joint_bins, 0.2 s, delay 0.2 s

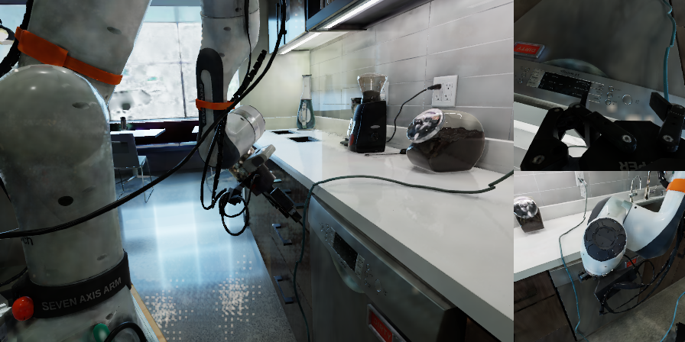R joints -5 25 31 -134 -90 131 120, 512 142 -54, 48 -43 -76, 41 88 -24, 88. Camera -25 -460 264, 56 80 -22, 81 -58 -4

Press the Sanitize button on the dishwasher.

128 128 128 128 128 128 128 254
